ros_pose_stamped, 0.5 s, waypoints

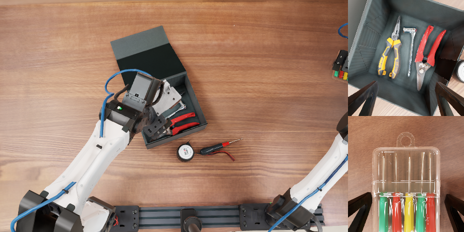R 476 -564 17, 38 -14 -91, -38 -92 -1, 92. L 283 94 130, 31 -27 -91, -77 -64 -7, 73. Camera 30 57 935, 29 -2 -96, -2 -100 1
right_pose: {position: {x: 0.4761, y: -0.5639, z: 0.0170}, orientation: {x: 0.960, y: -0.192, z: 0.204, w: 0.033}}
right_gripper: {position: 0.0917}
left_pose: {position: {x: 0.2833, y: 0.0940, z: 0.1303}, orientation: {x: 0.882, y: -0.422, z: 0.203, w: 0.055}}
left_gripper: {position: 0.0728}

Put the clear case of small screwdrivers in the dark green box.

right_pose: {position: {x: 0.4761, y: -0.5639, z: 0.0169}, orientation: {x: 0.960, y: -0.192, z: 0.203, w: 0.033}}
right_gripper: {position: 0.0931}
left_pose: {position: {x: 0.1577, y: 0.1076, z: 0.1170}, orientation: {x: 0.932, y: -0.228, z: 0.273, w: 0.067}}
left_gripper: {position: 0.0919}
